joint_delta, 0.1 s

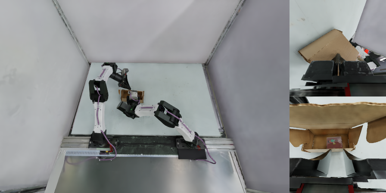R joints 66 131 90 -15 63 53, 323 95 53, 92 -12 -37, -12 -99 2, 44. L joints -4 141 123 -79 54 5, 408 141 107, -13 -80 -59, -3 -59 81, 0. Camera -179 2 985, 50 2 -87, 1 -100 -1

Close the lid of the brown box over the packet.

R500500500500500500499 L499457442528519511500
